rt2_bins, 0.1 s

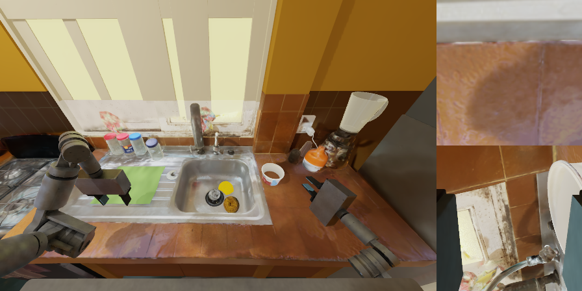R 483 -386 295, 97 21 -14, -17 15 -97, 32. L 402 401 292, -2 -2 -100, -2 -100 2, 82. Base. Camera 71 1 809, 80 0 -60, 0 -100 0

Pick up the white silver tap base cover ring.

0 128 128 128 128 128 128 157 128 128 128 128 128 128 0 128 127 126
